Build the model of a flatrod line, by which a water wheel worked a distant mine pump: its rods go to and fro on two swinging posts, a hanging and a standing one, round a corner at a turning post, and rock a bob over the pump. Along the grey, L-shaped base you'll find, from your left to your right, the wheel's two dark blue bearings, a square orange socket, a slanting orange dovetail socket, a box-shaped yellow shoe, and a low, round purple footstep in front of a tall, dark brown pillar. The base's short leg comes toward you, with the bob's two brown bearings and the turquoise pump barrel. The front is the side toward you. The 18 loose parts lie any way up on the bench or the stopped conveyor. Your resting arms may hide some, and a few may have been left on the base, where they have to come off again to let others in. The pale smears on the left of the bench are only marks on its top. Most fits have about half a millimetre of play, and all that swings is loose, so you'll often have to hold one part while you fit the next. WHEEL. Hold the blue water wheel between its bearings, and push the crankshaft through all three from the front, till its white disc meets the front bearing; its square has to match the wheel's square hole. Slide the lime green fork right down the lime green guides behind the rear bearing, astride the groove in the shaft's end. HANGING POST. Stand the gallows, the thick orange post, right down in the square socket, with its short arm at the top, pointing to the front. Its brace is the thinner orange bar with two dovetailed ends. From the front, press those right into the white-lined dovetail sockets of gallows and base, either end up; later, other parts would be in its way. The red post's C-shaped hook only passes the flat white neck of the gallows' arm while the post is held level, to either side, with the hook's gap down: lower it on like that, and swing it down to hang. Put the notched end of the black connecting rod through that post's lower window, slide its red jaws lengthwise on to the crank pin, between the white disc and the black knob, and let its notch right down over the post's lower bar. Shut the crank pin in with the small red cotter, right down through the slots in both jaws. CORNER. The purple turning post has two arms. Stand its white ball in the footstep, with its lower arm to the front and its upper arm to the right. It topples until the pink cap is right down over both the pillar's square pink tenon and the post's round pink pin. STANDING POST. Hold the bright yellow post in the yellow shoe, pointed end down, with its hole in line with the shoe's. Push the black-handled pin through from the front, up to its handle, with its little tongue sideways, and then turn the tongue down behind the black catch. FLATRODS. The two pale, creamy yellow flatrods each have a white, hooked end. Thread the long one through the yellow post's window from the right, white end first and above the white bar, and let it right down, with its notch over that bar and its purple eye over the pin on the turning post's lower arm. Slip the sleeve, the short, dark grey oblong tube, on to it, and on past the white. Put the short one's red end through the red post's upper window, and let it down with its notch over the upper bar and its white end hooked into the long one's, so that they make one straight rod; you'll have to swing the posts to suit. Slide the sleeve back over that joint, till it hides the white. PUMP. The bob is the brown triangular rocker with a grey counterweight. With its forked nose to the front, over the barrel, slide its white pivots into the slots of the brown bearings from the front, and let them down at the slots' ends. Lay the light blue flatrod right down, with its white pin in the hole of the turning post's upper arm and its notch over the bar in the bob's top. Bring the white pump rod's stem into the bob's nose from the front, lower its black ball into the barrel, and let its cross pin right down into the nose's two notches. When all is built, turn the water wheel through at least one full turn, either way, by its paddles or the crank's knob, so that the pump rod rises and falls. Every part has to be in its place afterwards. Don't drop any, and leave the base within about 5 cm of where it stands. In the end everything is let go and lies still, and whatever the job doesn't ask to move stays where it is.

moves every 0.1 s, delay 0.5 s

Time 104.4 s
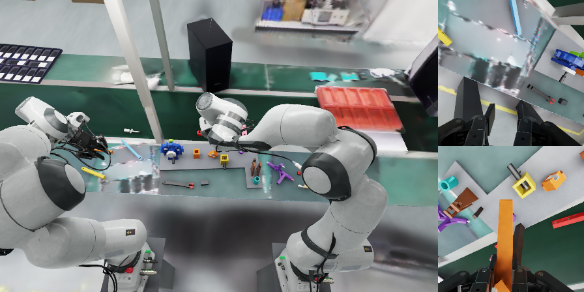C558 R516735414536589529419514557021e573627320 L379732380542591499580463547032e404615287

R445543505523471503490
R462536505516478503490
R475526505511485503490
R487508505507492503490
R492493507506496503490
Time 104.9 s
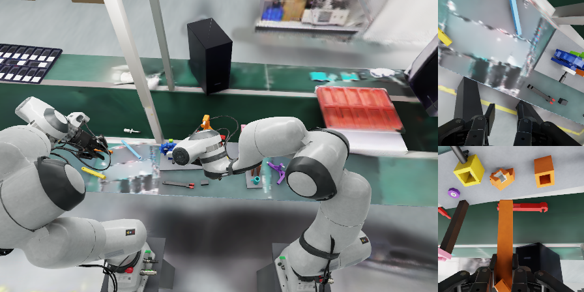C558 R486742415519566573402506520021e563632323 L379732380542591499580463547032e404615287

R495491505504498503490
R496491504504499503490
R496491504503499502490
R497491504503499502490
R497492504503499502490
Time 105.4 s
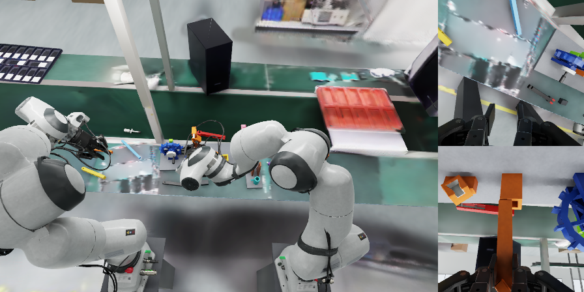C558 R474756414499553585400503497021e556640329 L379732380542591499580463547032e404615287

R498492504
R500493502
R501495501
R501495500
R501496499
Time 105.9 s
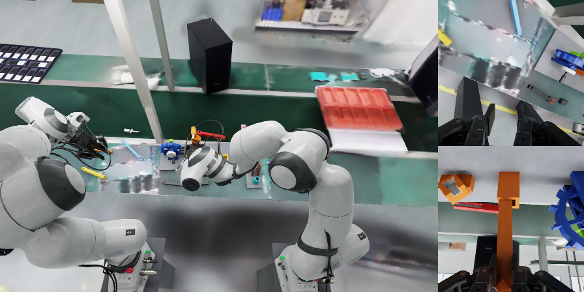C558 R473756415497552585400501496021e556640329 L379732380542591499580463547032e404615287

R501497499
R502498498
R502500498
R503501498
R503501498
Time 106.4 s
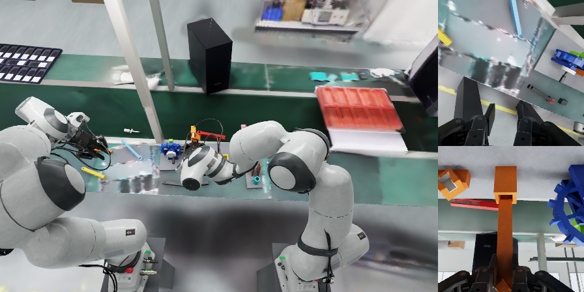C558 R472755416496551586400500495021e556640329 L379732380542591499580463547032e404615287

R503501498
R502500498
R501500499
hold
hold
hold
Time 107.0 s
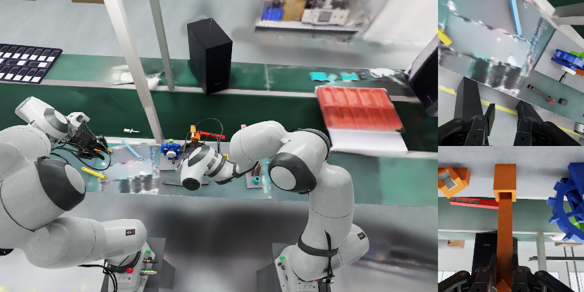C558 R472754416496551586400500495021e556639329 L379732380542591499580463547032e404615287

R500503500499499501490
R500507500499498502490
R500507500
R501505501
R501503501
R499502501
R499501502
R499501502
